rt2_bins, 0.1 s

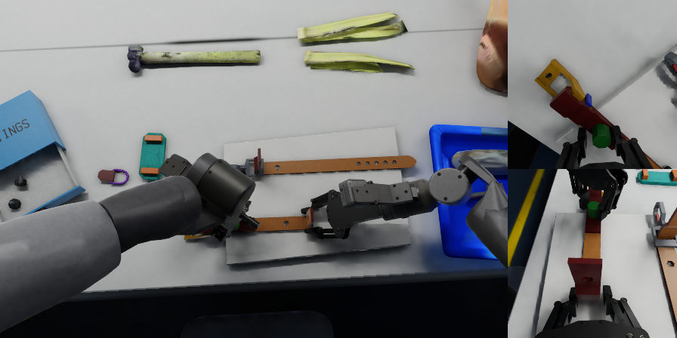R 409 -111 34, -6 86 -51, 100 7 -1, 31. L 409 35 45, -3 -2 -100, 76 -65 -1, 33. Camera 279 3 850, 28 -2 -96, -6 -100 0

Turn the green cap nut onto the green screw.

0 128 128 128 128 128 128 145 129 128 130 128 127 128 135
